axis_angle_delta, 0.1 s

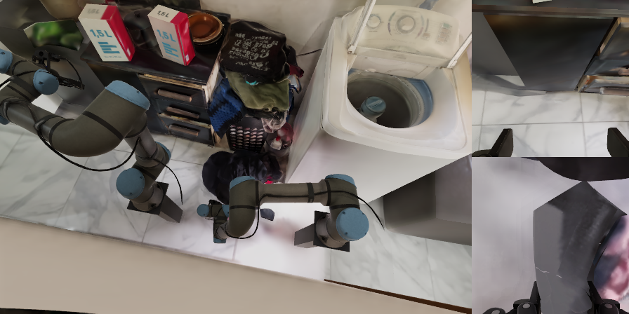R 46 143 29, 9 -22 -97, -15 -97 21, 41. L 374 826 866, 48 -1 -88, -2 -100 1, 88. Camera -210 -33 1681, 41 8 -91, 18 -98 0

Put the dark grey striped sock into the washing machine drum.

right position: -1.4 1.2 1.6; rotation: 0.97 0.24 -0.02 0.3; gripper: 0.7
